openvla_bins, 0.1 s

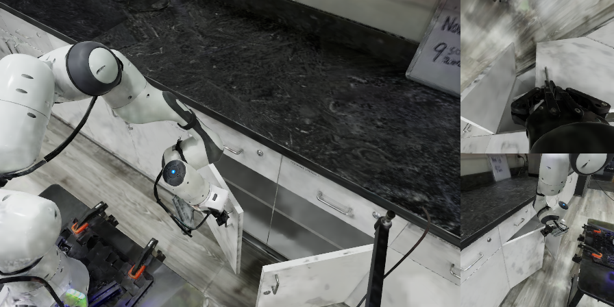R -18 210 1180, 38 48 79, -35 -72 60, 9. Camera 790, 0 -63 -77

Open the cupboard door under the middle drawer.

120 130 127 127 130 135 0
